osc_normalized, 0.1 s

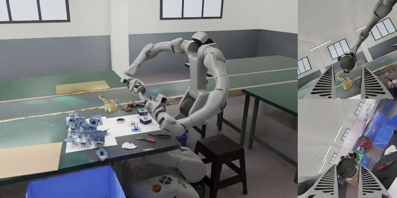R 421 -28 258, 1 100 5, 47 4 -88, 65. L 412 57 246, 5 -98 18, -91 -12 -40, 81. Camera 965 1620 827, -32 -88 -34, -94 35 0

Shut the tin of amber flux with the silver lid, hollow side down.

[0.000, 0.000, 0.000, 0.000, 0.000, 0.000, 0.02, 0.000, 0.000, 0.000, 0.000, 0.000, 0.000, -0.36]
